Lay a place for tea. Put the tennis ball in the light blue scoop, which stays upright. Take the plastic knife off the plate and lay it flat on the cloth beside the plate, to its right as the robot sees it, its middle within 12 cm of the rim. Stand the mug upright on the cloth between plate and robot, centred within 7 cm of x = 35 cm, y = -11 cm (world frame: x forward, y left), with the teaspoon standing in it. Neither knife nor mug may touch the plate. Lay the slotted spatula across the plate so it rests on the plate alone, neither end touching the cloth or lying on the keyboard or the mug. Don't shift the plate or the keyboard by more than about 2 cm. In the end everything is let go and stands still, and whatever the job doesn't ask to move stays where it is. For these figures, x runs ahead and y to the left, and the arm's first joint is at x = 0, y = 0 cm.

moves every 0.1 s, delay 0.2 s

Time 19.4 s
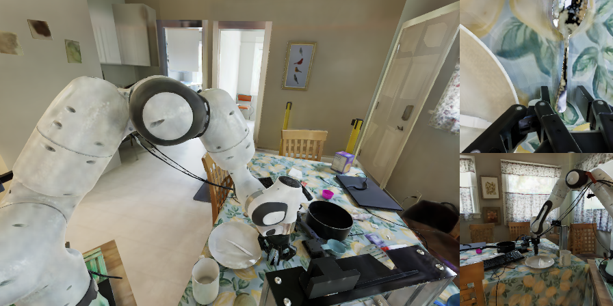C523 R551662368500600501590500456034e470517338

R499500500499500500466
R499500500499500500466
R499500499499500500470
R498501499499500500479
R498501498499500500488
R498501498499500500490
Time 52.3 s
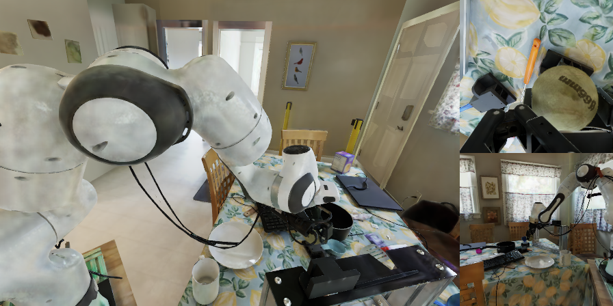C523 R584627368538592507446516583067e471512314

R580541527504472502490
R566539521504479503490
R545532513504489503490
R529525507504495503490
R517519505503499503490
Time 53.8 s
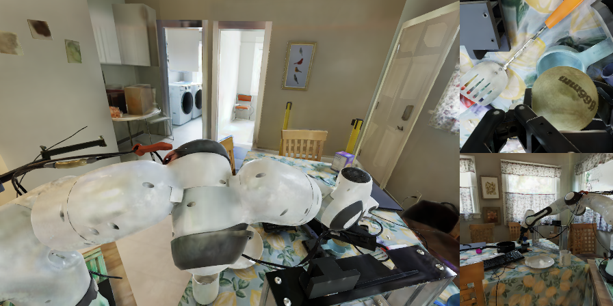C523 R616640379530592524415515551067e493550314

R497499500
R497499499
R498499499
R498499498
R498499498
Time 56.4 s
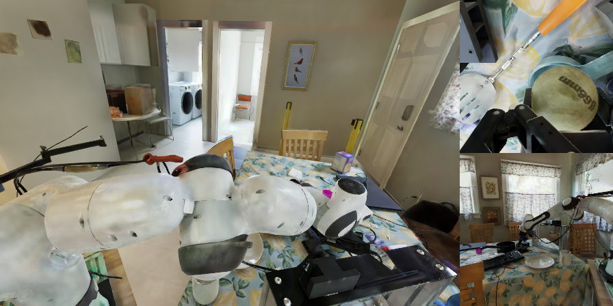C523 R616652382528593524415513551067e494560318

R508506502
R507504501
R505501500
R504499500
R502498499
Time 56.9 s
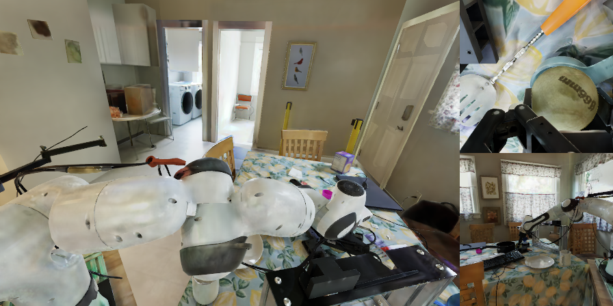C523 R618654383529593524415514551067e494562320

hold
hold
hold
hold
hold
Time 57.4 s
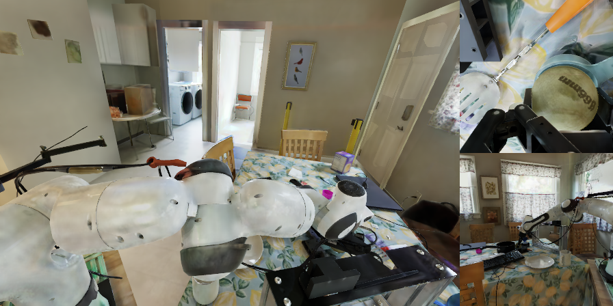C523 R619653383531592524416515551067e494563320

R498500500
R498500500
R498500500
R498500500
R498500500500499500514
R498500500500499500512
R498500499500500500512
R499500499500500500505
R499500498
R499499498
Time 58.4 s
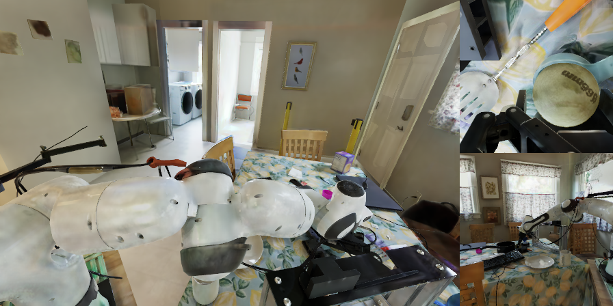C523 R619653383531592524415515551079e494563320

R499499498
R499499499
R499499500
R499498500
R499498500
R495487497
R492476494
R486464488499503502500
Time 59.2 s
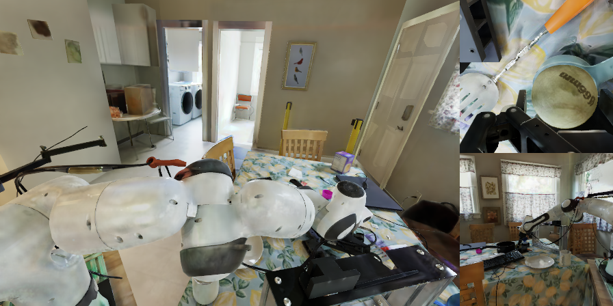C523 R618653383531592524415515551079e494562319

R480456483499507504500
R474468475500521509480
R469483469501534515480
R469501463503546520465
R472511460505552522473
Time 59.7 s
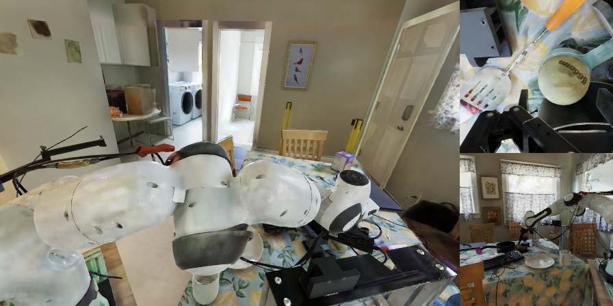C523 R616642378531593522421513560070e493551315

R480510466506547519474
R487507474506540515483
R492502487504525509492
R494499497503514506500
R495497504501507504500
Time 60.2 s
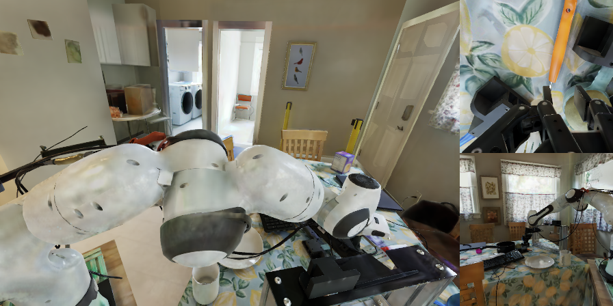C523 R609645362520597513465494594030e491543312

R495496506501504503500
R496496506501503503500
R496496506501502503500
R497497506
R499498505
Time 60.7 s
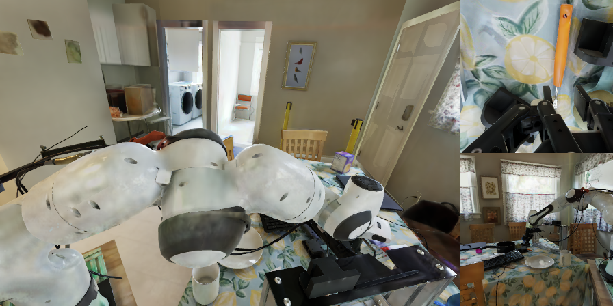C523 R608645362519597514471492595030e491543312

R501499504
R502500502
R503501500
R504501499
R504500499
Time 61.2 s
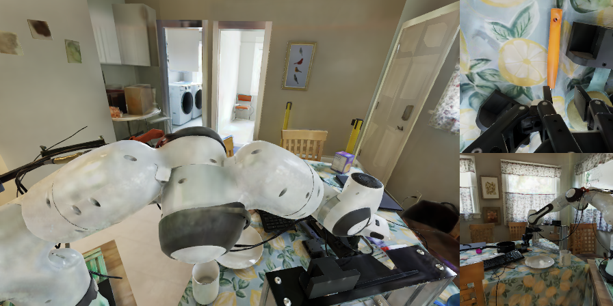C523 R606645363517598514471491595030e490542312

R503500500
R503501501
R502502501
R501502501
R501502501
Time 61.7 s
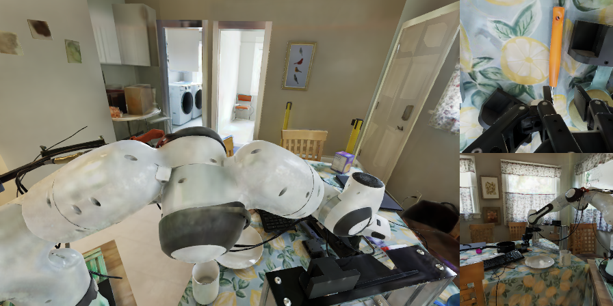C523 R607644363517598514472492596030e491543313

R501502501
R502515502499500501500
R503526504497501503500
R503526504497501503500
R506527506
R508524505
R508521502
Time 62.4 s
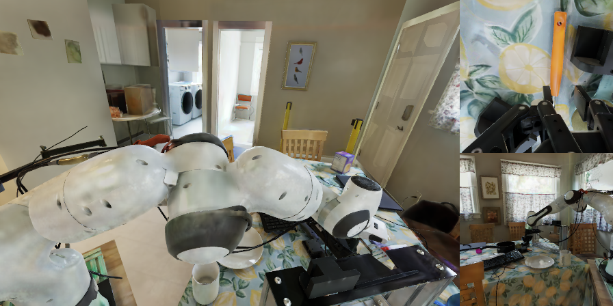C523 R607650364514598511472493596030e492546315

R508518500
R507515499
R506512499
R506511500
R505510500
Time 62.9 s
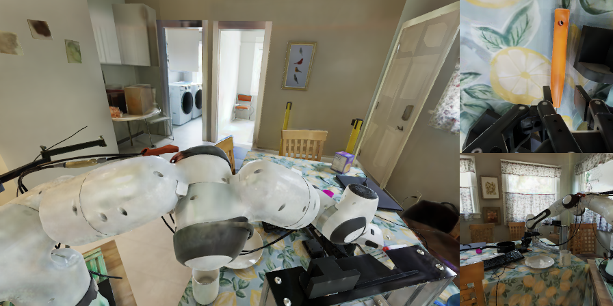C523 R608657365513598511473493596030e493553317

R505510500
R505510499
R505508499
R504505498
R504503498
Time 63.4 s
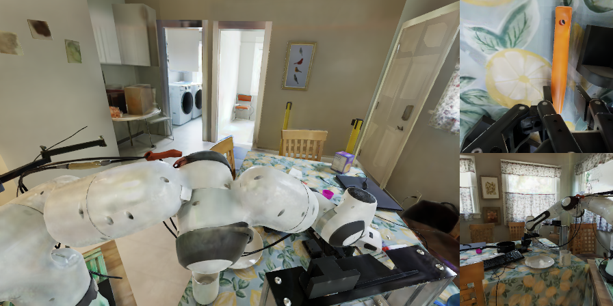C523 R608660366513598511473492596030e494556318

R503501497
R503501497
R502501497
R502501497
R502501498
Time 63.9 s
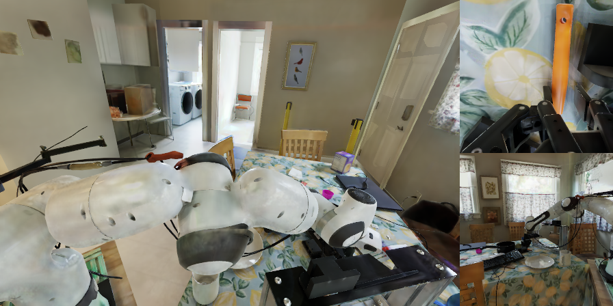C523 R609661366514598511473493596030e494557319

hold
hold
hold
hold
hold
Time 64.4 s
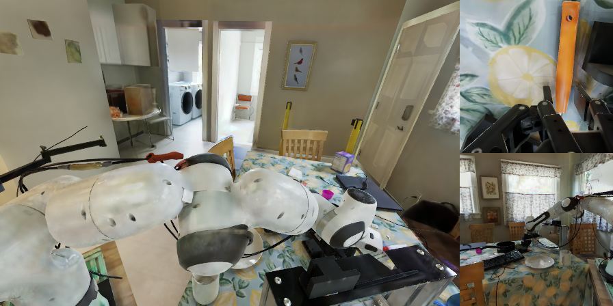C523 R610661365514598510473494596030e494558319

R499501501501499500470
R499501501501500500470
R499501501501500500474
R499501501501500500483
R499501501501500500487
R499501501501500500488
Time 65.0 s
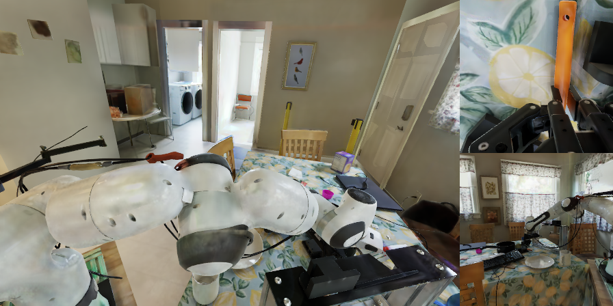C523 R610661365514598510473494596013e494558319

R499501501501500500488
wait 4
R499488501
R499476501
R499456500
R499438498
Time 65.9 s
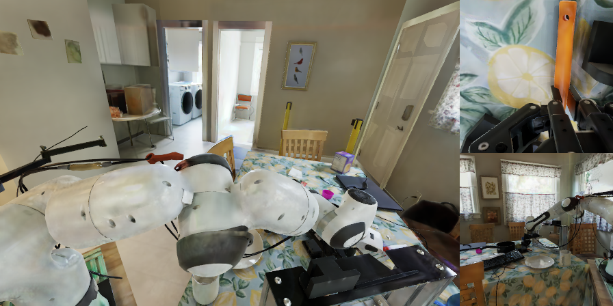C523 R610661365514598511473493596013e494557318

R493427495498499500490
R484423493497497502490
R460433492497493503490
R439444492497488504490
R416460490496484504490
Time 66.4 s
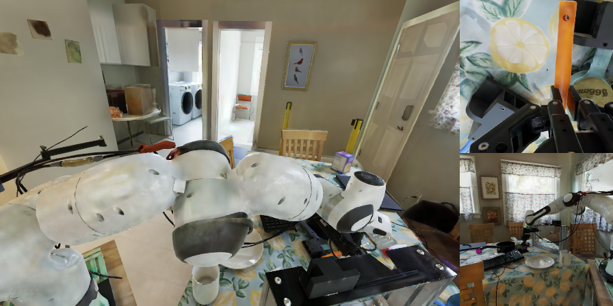C523 R612643368518598514471492595013e492548316

R401470488496481504490
R391480486496478503490
R386487484495476503490e439417481
R385494481495473502490e438425487
R387497480494471501490
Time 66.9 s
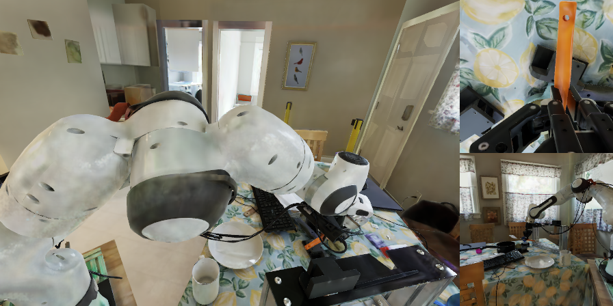C523 R588632371511598517449490586013e482526307

R391501479494469500490
R394504479494467499490
R398508480494466499490
R402511480494465499490
R409513480494465498490
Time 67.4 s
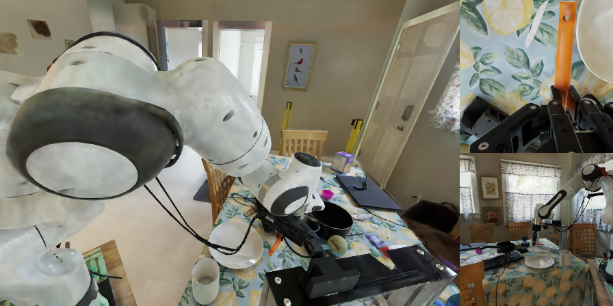C523 R550635371501598519419490558013e467509302

R415514481494466497490
R434511481495473497490
R451508481495479497490
R475502482495488496490
R491498483495495496490e480487515
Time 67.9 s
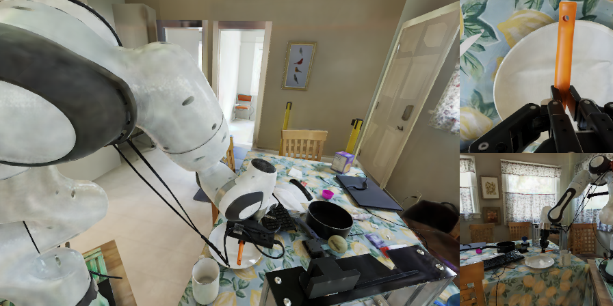C523 R517642371493598516402490517013e457501301

R502495485496499496490
R506494486496500497490
R507494488497501497490
R506494488497502497490
R505495489497502498490
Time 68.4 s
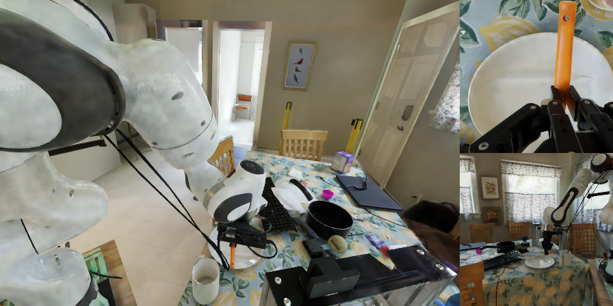C523 R512643370493599514401491509013e454499303

R503496492497501498490
R502498496
R500499499
hold
R499501503
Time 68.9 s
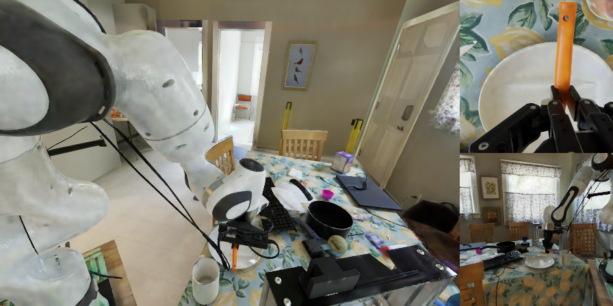C523 R513642366495599511401494510013e451497305

R499501504
R500501504
R500501503
R500501503
R501501502
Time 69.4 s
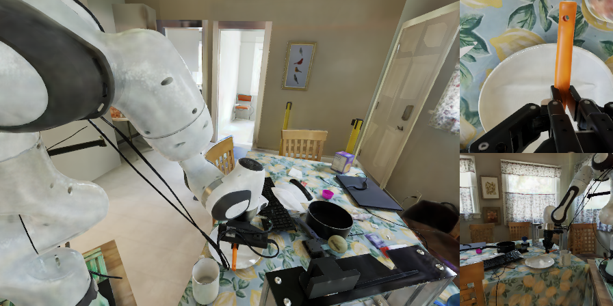C523 R513642366495599511401494510013e451497305

hold
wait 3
R501500502
R501500502
R501500502
hold
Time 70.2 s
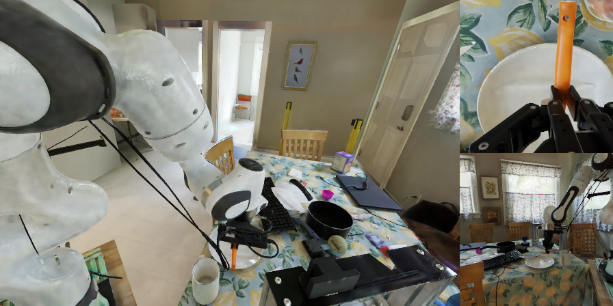C523 R513642366495599511401494510013e451497305

hold
hold
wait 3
R500507499
R501515499
R501522500
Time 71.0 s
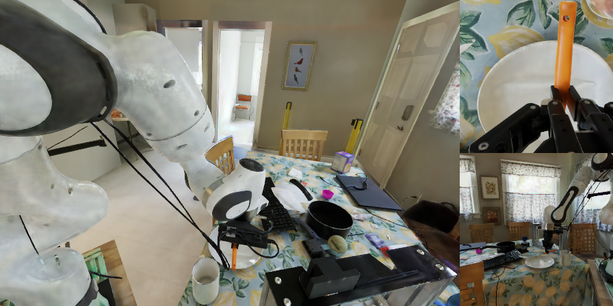C523 R513642367495599512401494510013e452498305

R500526501
R500524502
R500520502
R501515502
R502511502
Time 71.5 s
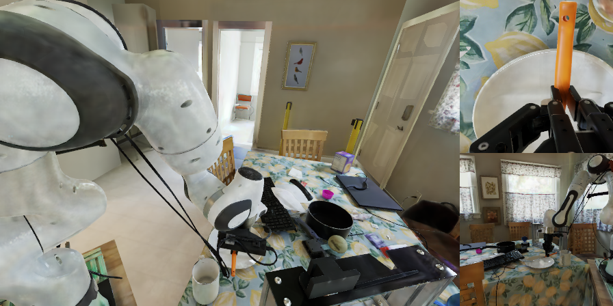C523 R513649366495599511401494510013e457501305

R502507502
R501505501
R501503501
hold
hold
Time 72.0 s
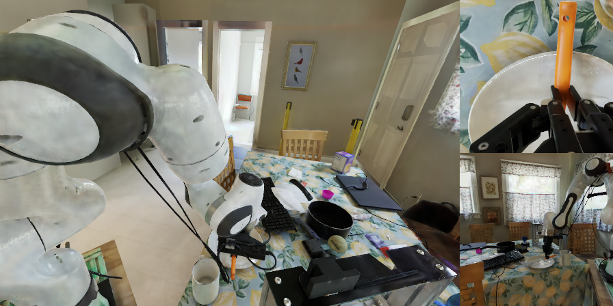C523 R513653367494599512401493510013e461503305

hold
hold
R500501500500500500517
R500501500500500500517
R500500500500500500517
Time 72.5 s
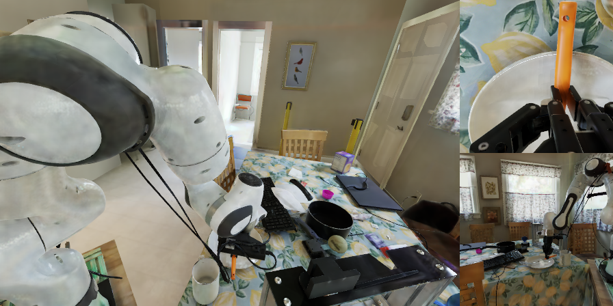C523 R513653367495599511401494510013e461503305

R500500499500500500508
hold
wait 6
R500486499
R500471500
R505447502
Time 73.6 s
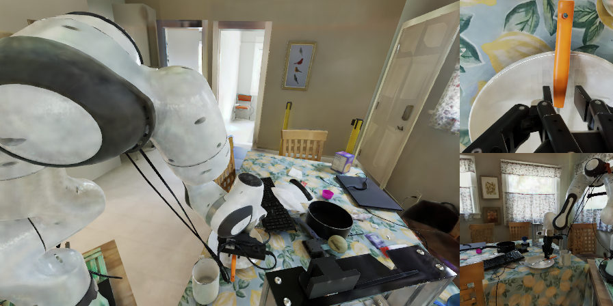C523 R513653367495599511401494510030e460503304

R510428501
R515431500496498499500
R517442499495497499500
R508466497495497500500
R501482496496498501500
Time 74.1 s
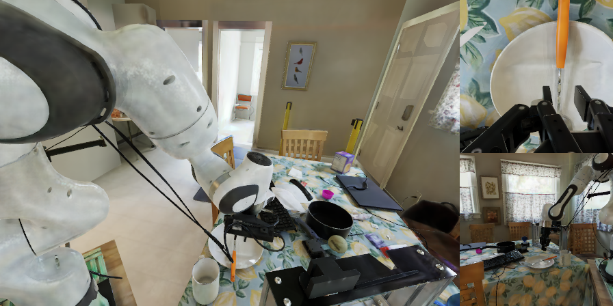C523 R519635371496599516401494512030e451498303

R497492495497498502500
R495496494498498502500
R496496495
R496495496
R497495497
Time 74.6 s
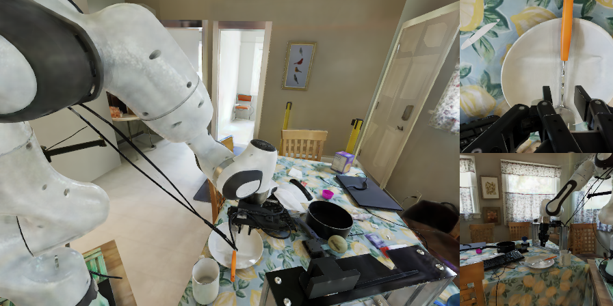C523 R520629371496599513401494511030e447495306

R498496498
R499497498
hold
hold
hold
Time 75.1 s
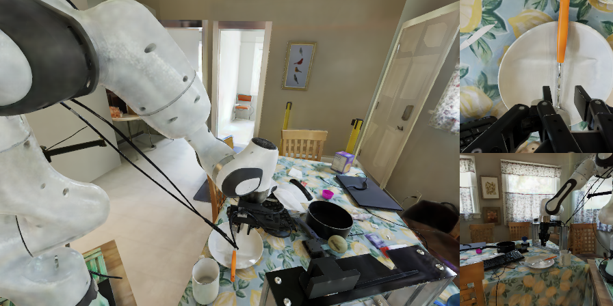C523 R520628371495599512401493510030e445494307

hold
hold
R499502501
R499502501
R499502501
R499502501
R499502501
R499502501
R500502501
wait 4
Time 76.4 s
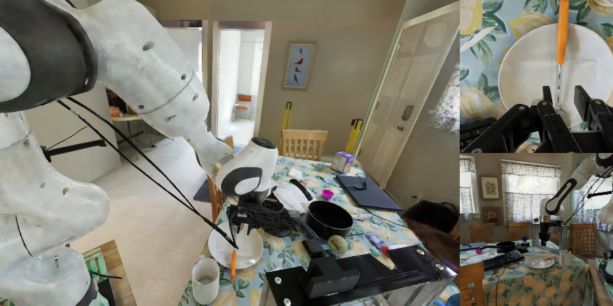C523 R519628370495599511401493510030e445494307

hold
hold
R502499501
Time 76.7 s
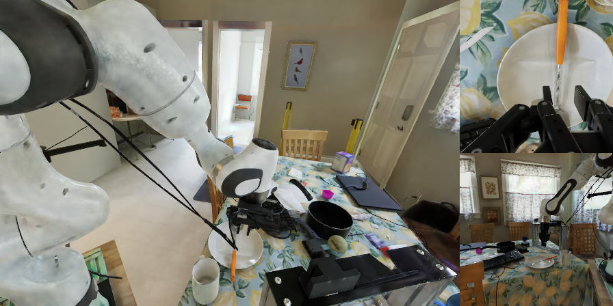C523 R519628370494599512401493510030e445494307

done
